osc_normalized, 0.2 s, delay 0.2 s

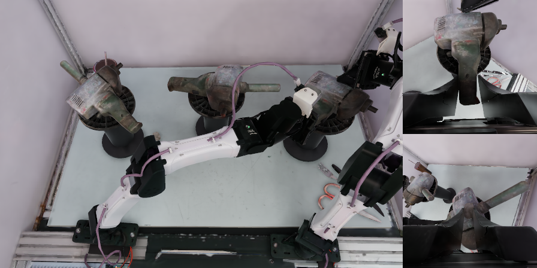R 419 -388 315, 72 51 -47, 37 -86 -35, 24. L 301 -281 247, 63 -71 -31, -71 -69 13, 47. Camera -192 -49 967, 52 8 -85, 8 -100 -4

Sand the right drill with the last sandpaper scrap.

[0.031, 0.036, -0.009, 0.010, -0.003, 0.019, 1.00, 0.000, 0.000, 0.000, 0.000, 0.000, 0.000, 0.98]
